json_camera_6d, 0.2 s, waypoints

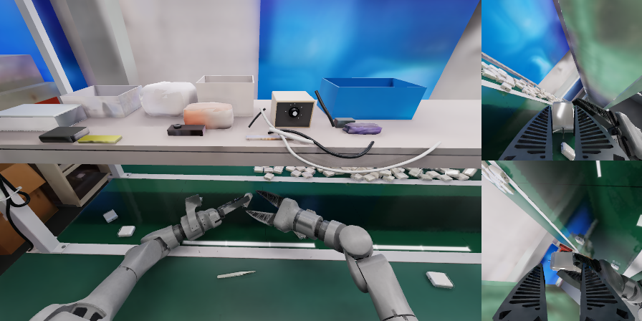R 51 154 715, -72 -17 67, -47 83 -29, 71. L 11 148 743, 86 -38 33, 29 -17 -94, 40. Base. Camera 658, -1 -84 -54
{"right": {"position": [0.051, 0.154, 0.715], "rotation": [0.505, 0.526, 0.684, -0.469, 0.833, -0.294], "gripper": 0.071}, "left": {"position": [0.011, 0.148, 0.743], "rotation": [-0.412, -0.910, 0.038, 0.288, -0.170, -0.942], "gripper": 0.040}, "base": [0.000, 0.000, 0.000]}

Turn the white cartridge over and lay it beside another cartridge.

{"right": {"position": [0.044, 0.152, 0.723], "rotation": [0.505, 0.526, 0.684, -0.469, 0.833, -0.294], "gripper": 0.072}, "left": {"position": [0.006, 0.145, 0.745], "rotation": [-0.410, -0.912, 0.027, 0.298, -0.162, -0.941], "gripper": 0.035}, "base": [0.000, 0.000, 0.000]}
